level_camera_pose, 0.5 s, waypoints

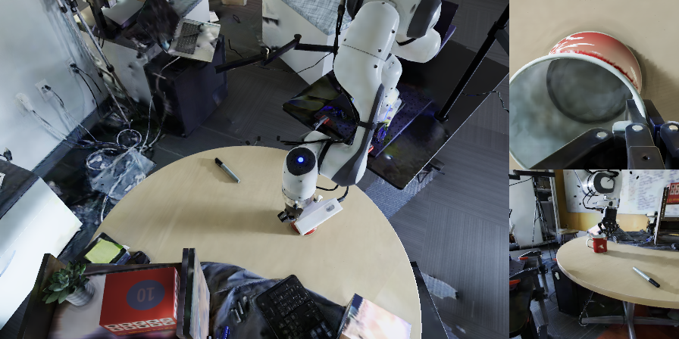R 149 968 504, 10 99 8, -85 12 -52, 5. Camera 1048, 1 81 58, 100 -2 0
R537742376510599508415512448005

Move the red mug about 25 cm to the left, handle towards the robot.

R537743374512599506414514452000
